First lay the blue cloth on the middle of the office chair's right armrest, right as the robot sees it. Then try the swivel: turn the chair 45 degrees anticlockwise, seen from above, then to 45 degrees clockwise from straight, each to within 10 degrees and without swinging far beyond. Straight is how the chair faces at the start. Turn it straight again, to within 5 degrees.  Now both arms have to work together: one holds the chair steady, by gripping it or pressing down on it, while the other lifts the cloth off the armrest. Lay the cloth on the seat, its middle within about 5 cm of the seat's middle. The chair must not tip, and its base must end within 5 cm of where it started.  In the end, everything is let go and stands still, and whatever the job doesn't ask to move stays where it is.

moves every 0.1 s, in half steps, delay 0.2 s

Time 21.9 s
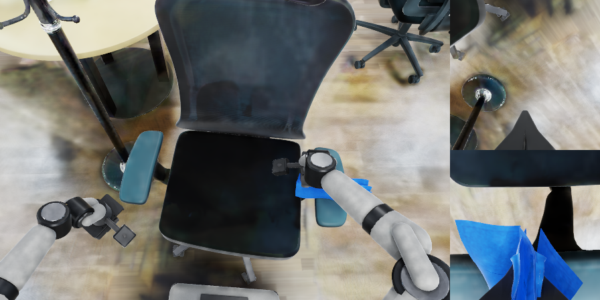C562 R569721338515599499512499599006e584638259 L425732309500600501439501421000e408644230

R497504501
R496502500
R496502500
R497502501
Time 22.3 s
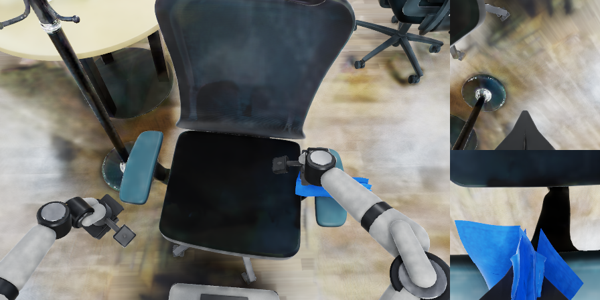C562 R570721339515599499512499599006e584638260 L425732309500600501439501421000e408644230

R497502501
R496502500
R496502500
R497502501497498501528
R496502500497498501528
R496502498497498501518
hold
R500496500
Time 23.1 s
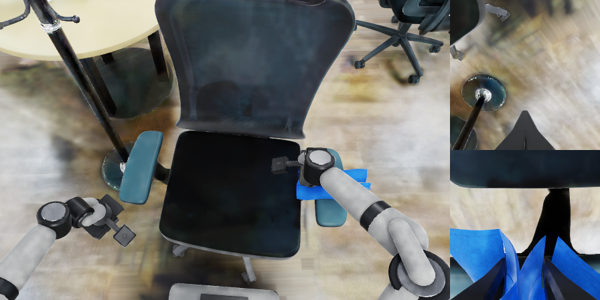C562 R569722340515599498511500599031e584638261 L425732309500600501439501421000e408644230

R502496501
R502496501
R501478503
R500460500
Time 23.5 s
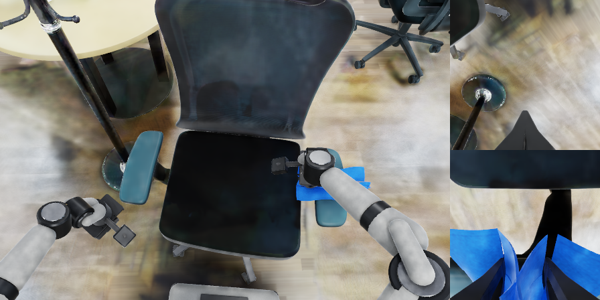C562 R569722339515599498511501599032e584638261 L425732309500600501439501421000e408644230

R501432503503500499508
R503416504503500499508
R504426504503502499507
R504444504
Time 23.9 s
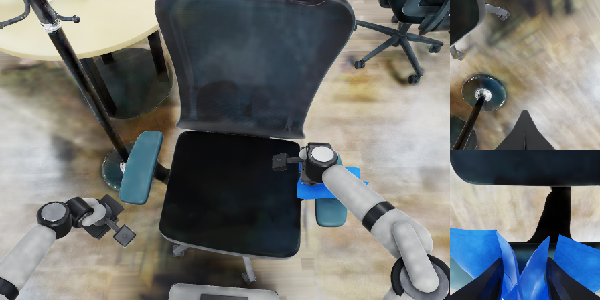C562 R568714339515599496510502599037e583636259 L425732309500600501439501421000e408644230

R504474500
R503492499
hold
hold
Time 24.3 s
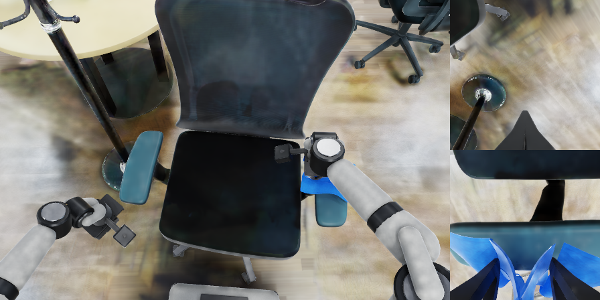C562 R569705340515599497511501599041e582633256 L425732309500600501439501421000e408644230

hold
hold
hold
hold
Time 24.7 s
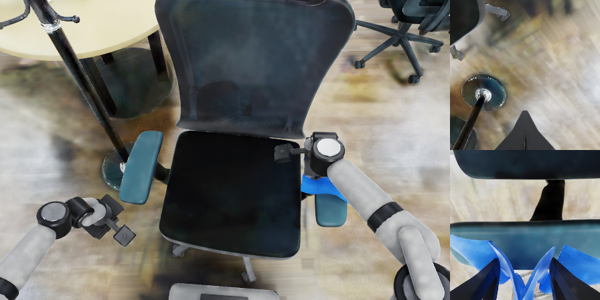C562 R569705340515599498511501599041e582633256 L425732309500600501439501421000e408644230

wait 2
R502502501499500497500 L519500503
R502504501498498495500 L538498504
R498506499498498495500 L565498504
R498508499498500495500 L579498504499504497500
R498506499498500495500 L573498501
R497508501497500492500 L572498500499502497500
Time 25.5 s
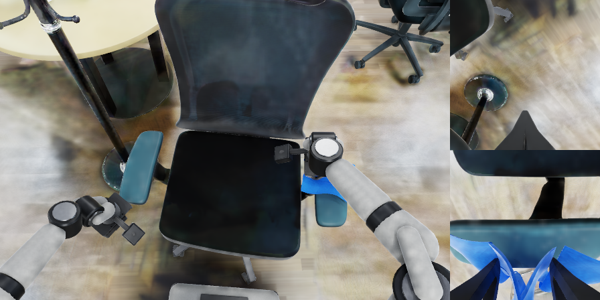C562 R569705340517598497510501599041e581632257 L433732310499600502439501421000e407644231

R500510500496500489500 L576498500
R500512500496500489500 L583498499501502498500
R500506500496500494500 L555500498
R500506500496500494500 L553500497
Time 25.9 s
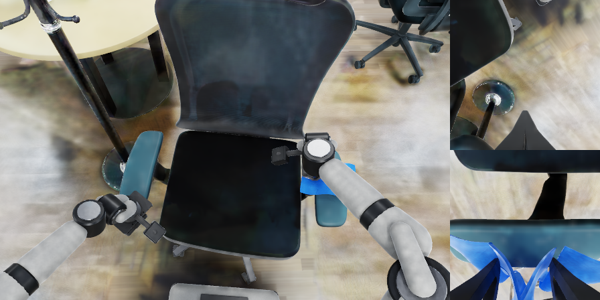C562 R569706339523597496509502600041e580632258 L446731312500600503439502421000e407645236

R502508501498500490500 L563500500
R500510500496500489500e476494512 L589496497500504496500
R497506501496500494500e478492509 L560496496e512496530
R494504504498500495500 L554496500e515492532
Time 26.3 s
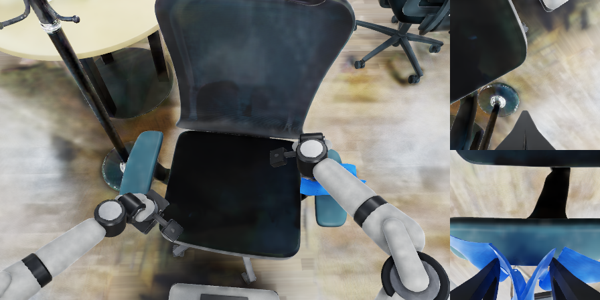C562 R569708339528596494510504599041e578632260 L458731313501600503440503420000e407647242

R494508504498498490500 L562492511
R497514501497498487500 L582490514
R499508502497500492500 L556494504
R500508500497500492500 L558494500502504496500
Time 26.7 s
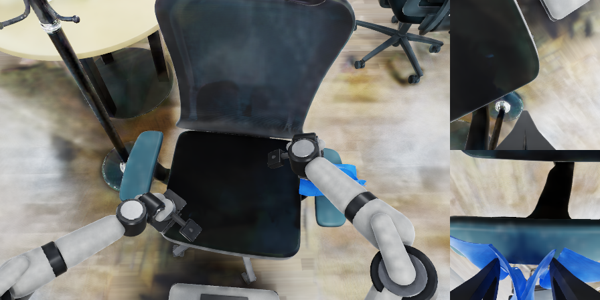C562 R569709339533594492509505599041e574632262 L469730313501600503440503420000e409647250

R502510501498500490500 L564496501e528492547
R500514500496500489500 L585494500e538492562
R498508499497500492500e477496511 L554494505
R500508500497500492500e474496512 L550494507
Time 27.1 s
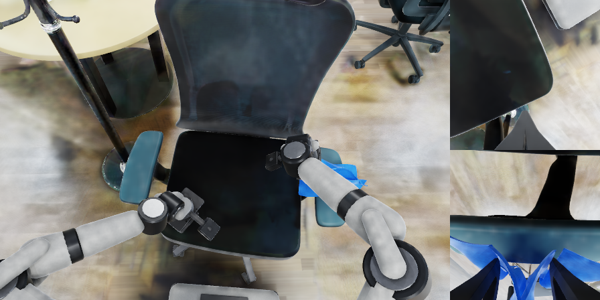C562 R568710340539592491509506599041e572632264 L482730313503600503439504421000e413647259

R496508503498500490500 L561494508503498499500
R495508506498498490500 L581492503
R496508503497500492500 L555498498e534492535
R502508501497502492500 L552496499502502496500e536490531
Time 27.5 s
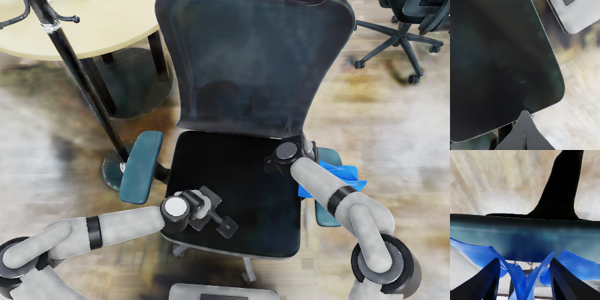C562 R568712339544589489509508599041e568631266 L493728314502600505439505421000e419647268

R502512501496500489500 L559492503
R500514500496500487500 L579492495
R500510500497500492500e475500510 L555494498
R498510499497500492500e473498509 L552494495507500495500
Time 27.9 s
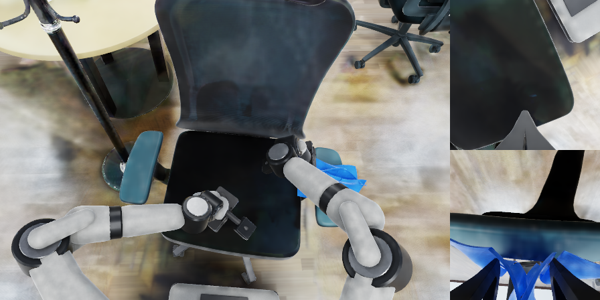C562 R568713340550586488509509599041e565632268 L504728314504600505439506421000e426647276

R498508504498498490500 L560492496513498491500
R492510507498496490500 L581488489514502489500
R496508503499498493500 L557494484508504493500
R502508501497500492500 L554494482509504491500e534498517
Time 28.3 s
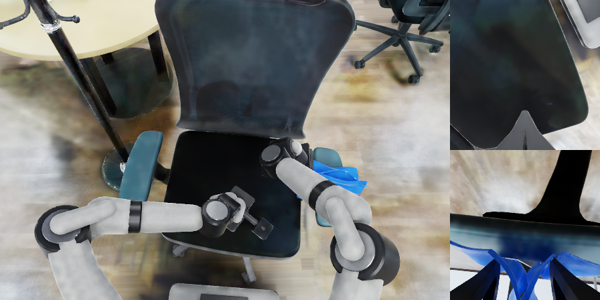C562 R568715339555582485509511599041e561632270 L516726315507599512440514421000e434648283

R503510499496500489500 L564490485515500487500e542502523
R500514500497500487500e468506515 L577488480520502488500
R498510499497500492500e472504511 L552492481511504492500
R495508502498500495500 L554492478509504491500
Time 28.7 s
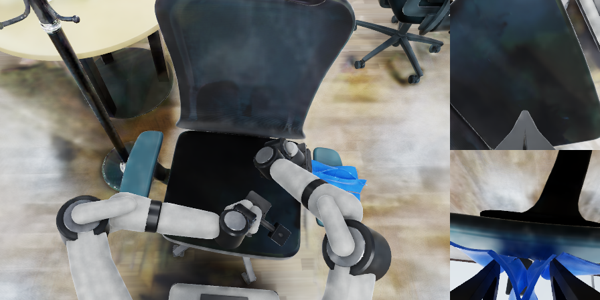C562 R569716340560578484509512599041e558633272 L527724313514597522442526423000e441650288

R495504506501498494500 L563488482514500489500
R496510503498498490500 L580486471516504486500
R500508500499500493500 L552490477512504490500
R499508502498500495500 L550490480511502492500
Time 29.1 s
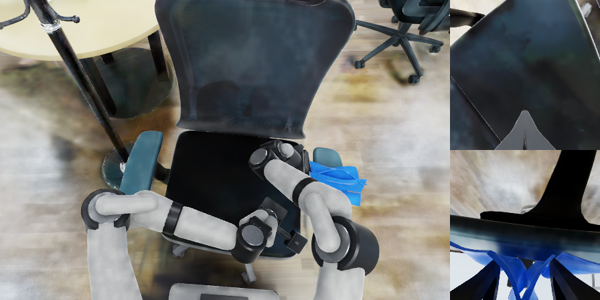C562 R568717340564575484510513599041e554634274 L539722310520593532443537427000e450653293

R500508500497500492500 L560486483515500487500e560512514
R500512500496500489500 L580482475519504485500e573518514
R498510499497500492500 L548490484511502492500
R500506500 L552486495512502490500
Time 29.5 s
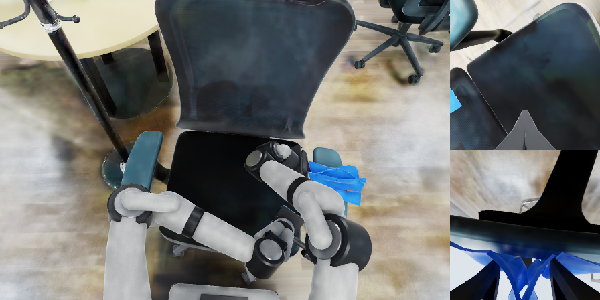C562 R568718340568571483510514598041e552635275 L550720307527587540446549431000e460657296

R502504501500502496500 L562478511518498487500
R502504501e493506505 L550482503512502490500e542506501
R500506500497500496500 L549484496511502492500
R501506498498500495500 L553478520513500491500
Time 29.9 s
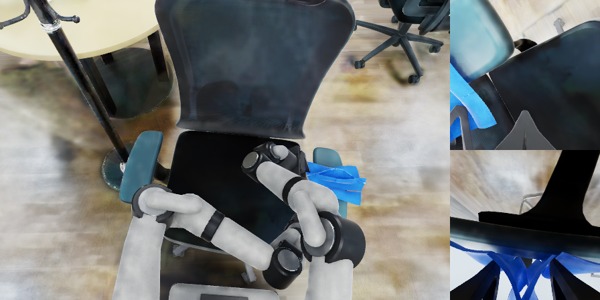C562 R568719340570569482510515598041e550636277 L560718306533581548449558437000e470660298

R501506498e500506504 L541482512508502493500e529494496
R498506499 L538478522508500493500
R498506499499500497500 L549476531510500494500
R496504498 L543476522507502495500
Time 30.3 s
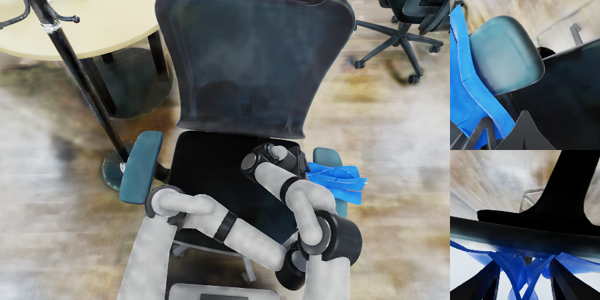C562 R569720340572567482511515598041e549637277 L568715309536577553452564440000e476660297

R498504499 L533478519507502495500
R498504499 L530482524506502496500
L530482529506502496500e516480490
L528482521504502496500
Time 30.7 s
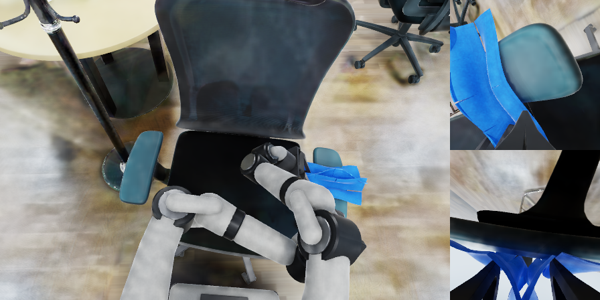C562 R568720340572567482511515598041e549637278 L575711315539573557454569443000e480658296

L521486515
L516488508
L514490507504500497500
L514492507
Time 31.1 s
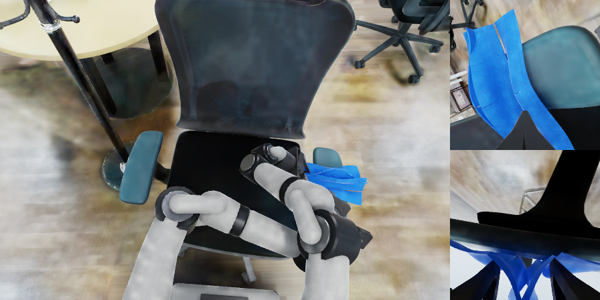C562 R568720340572566482511515598041e549638278 L579709319540571558455571445000e482656295

L514492507e510488494
L513492506e508486493
L511490505504502497500
L514492503
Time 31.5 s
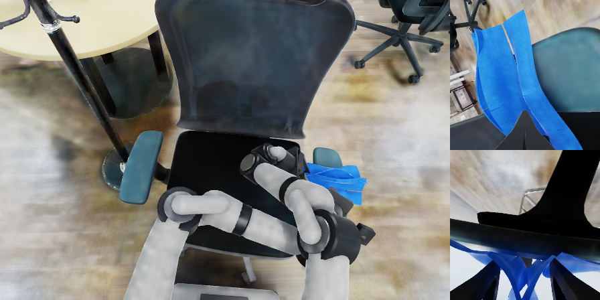C562 R568720340573566482511515598041e549638278 L581708321540570559456572446000e483655294

L513492506
L507494504
L507494499
L505494498
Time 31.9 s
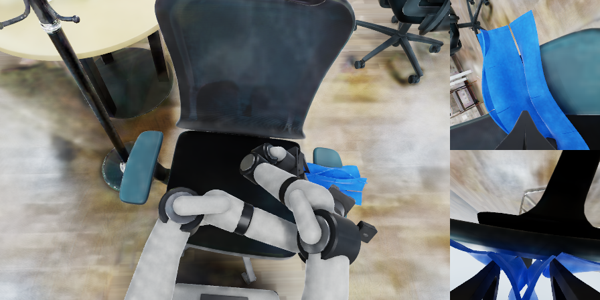C562 R568720340573566482511515598041e549638278 L582707323541569560456572447000e484654294

L505496498
L505496498
L505496498
L505496498
L503496499
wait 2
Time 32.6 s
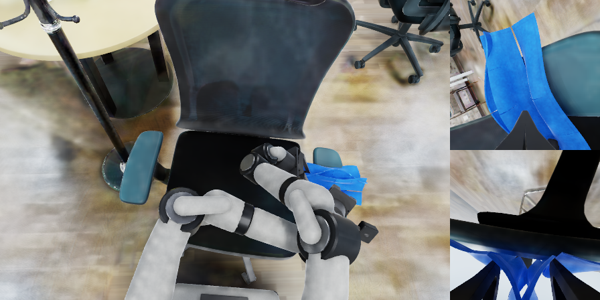C562 R568720340573566482511515598041e549638278 L583707322542568560456573447000e484654294

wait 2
L501510512
L502520523
L500536540
L497550541
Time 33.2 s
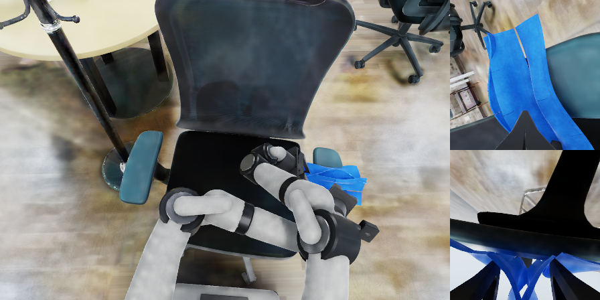C562 R568720340573566482511515598041e549638278 L583707324543568560457574448000e484654294

L497536528
L501530516
L503532513
L499530511
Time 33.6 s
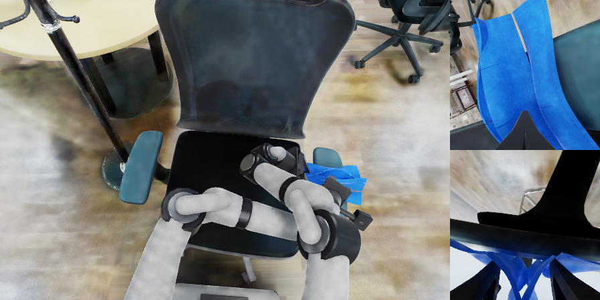C562 R568720340573566482511515598041e549638278 L584712331542568560457573447000e484657295

L496526507
L498526504
L498528504
L496522503
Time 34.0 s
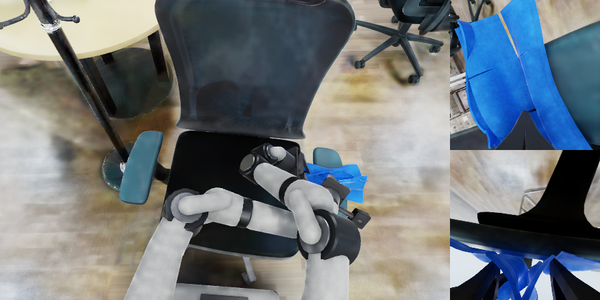C562 R568720340573566482511515598042e549638278 L584716333542568560457573448000e485659295

L496518503
L497520501
L496522503
L496522500
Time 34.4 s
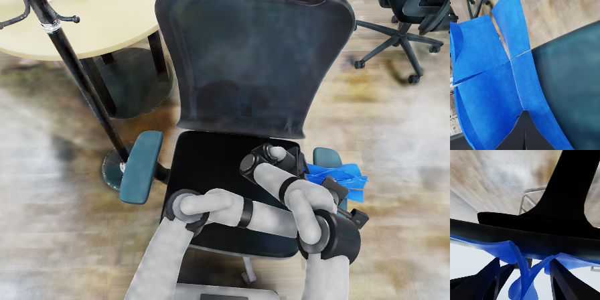C562 R568720340573566482511515598042e549638278 L584719334543568560457573448000e486661295

L495524502
L493522501
L492520498
L492520498
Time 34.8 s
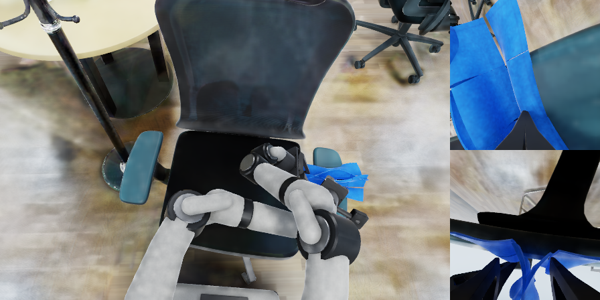C562 R568720340573566482511515598042e549638278 L585720334543567560457574448000e486662296

L492520498
L492518498
L492518498
L492518498
L492518498
L492516498
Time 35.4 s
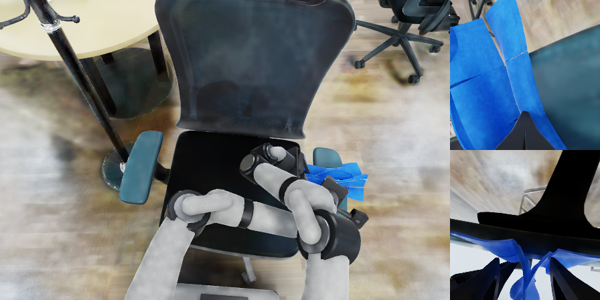C562 R568720340573566482511515598042e549638278 L585720335543567561457574449000e486662296

L491516500
L492516498
L492516498
R485492504502502505500 L492516498
R470486505502502510500 L491516500
R459480506504502515500 L492516498
R459476506505504516500 L492516498
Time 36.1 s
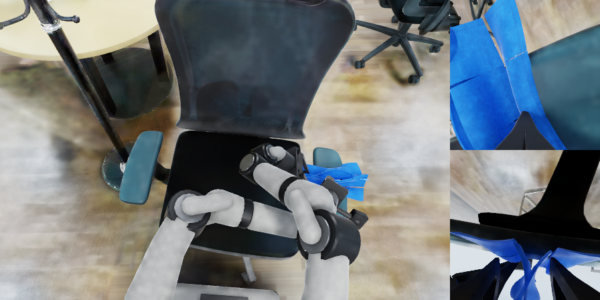C562 R567720340571567482511515598042e549637278 L585720335543566561457575449000e486663296

R466472505507504517500 L491516500
R471470504506504519500 L492516498
R479462505510504525500e505470471 L492516498
R481458506512502530500e514466462 L491516500
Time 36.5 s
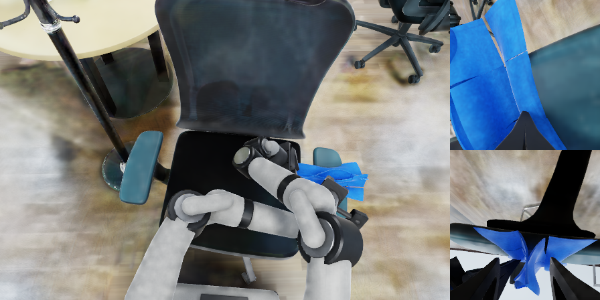C562 R559716341563576483512513598042e550635276 L585720335543566561457575449000e486663296

R484448510516500530500 L492516498
R489444508517502533500 L492516498
R488448505517500533500 L491516500
R490450506515502532500 L492516498
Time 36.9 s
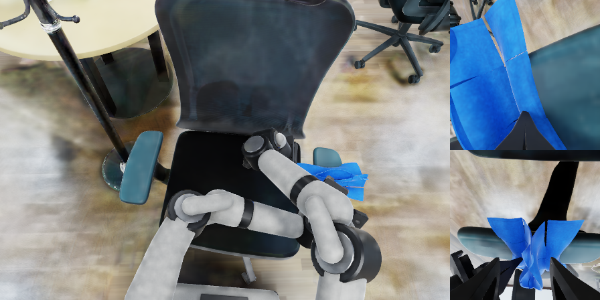C562 R555708341546588487512508599042e554629269 L585720335543566561457575449000e486663296

R493462505511502523500 L492516498
R495472506510500516500 L491516500
R494488504504498509500 L492516498
R494494504503498504500 L492516498
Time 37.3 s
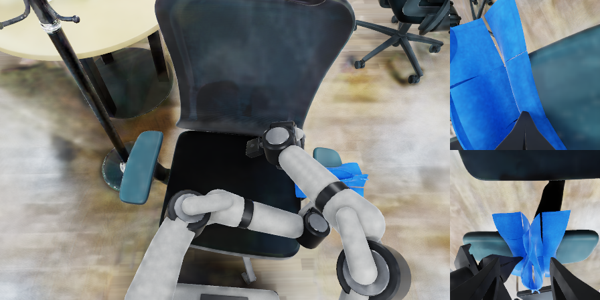C562 R553699342529596494513503599042e560625263 L585720335543566561457575449000e486663296

R496496504 L492516498
R496496504 L492516498
R496496504 L492516498
R496496504 L492516498
R496496504 L492516498
R496498503 L492516498
L492516498
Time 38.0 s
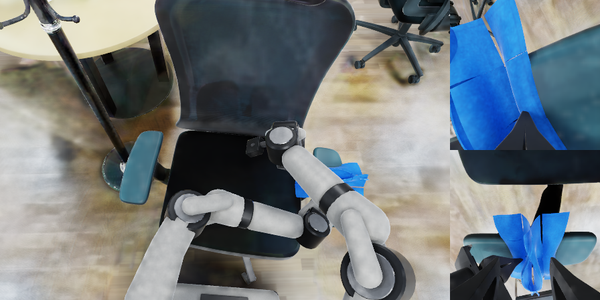C562 R553699342527596495512502599042e561625262 L585720335543566561457575449000e486663296

L492516498
L492516498
L487500489
L484484479
L484460456
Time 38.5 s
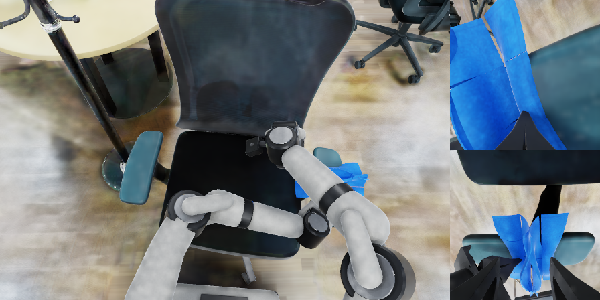C562 R552698342526596495512501599042e561625261 L585720335543566561457575449000e486662296

L485442445
L489444454
L488462467
L487484485
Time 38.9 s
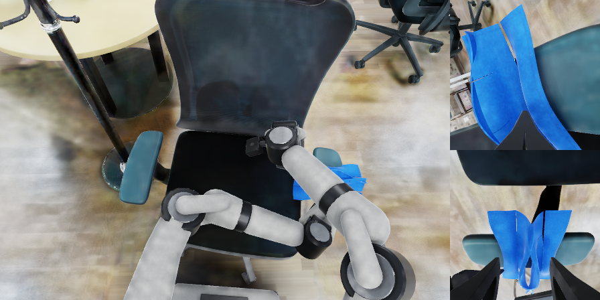C562 R552698342526596495512501599042e561625261 L583712326543567560456574448000e484658295

L494494495
L496498498
L497498496
L497498496
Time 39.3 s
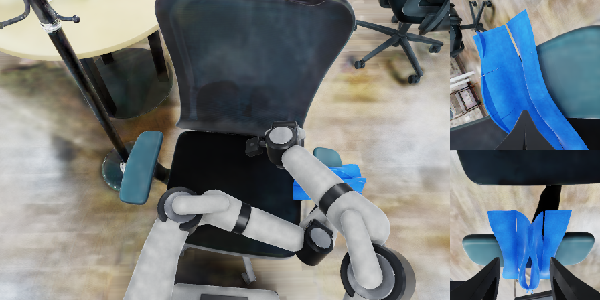C562 R552698342526596495512501599042e561625261 L582709324543568560456574448000e483655294

L497498496
L497498496
hold
hold
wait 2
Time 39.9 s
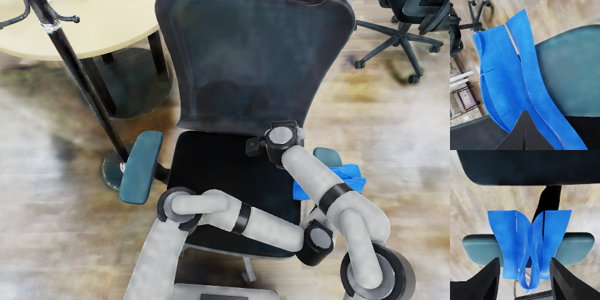C562 R552698342526596495512501599042e561625261 L581709323542568560456573448000e483655294

L490500484497500501500
L479498467496500504500
L469498451493502505500
L463496445492502507500
L462498452492502507500
L456500458491504509500
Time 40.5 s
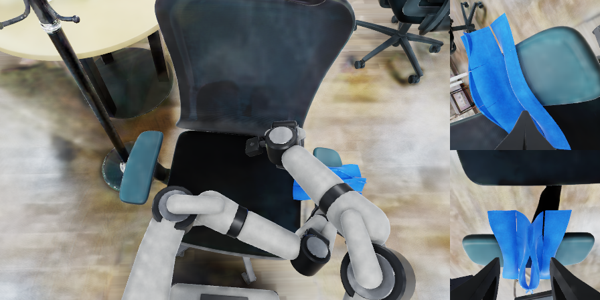C562 R552698342526596495512501599042e561625261 L576709315541572557454569445000e480654295

L446506460488504510500
L441508461488502510500
L437514475482502513500e453460483
L433520487479504516500e444448474
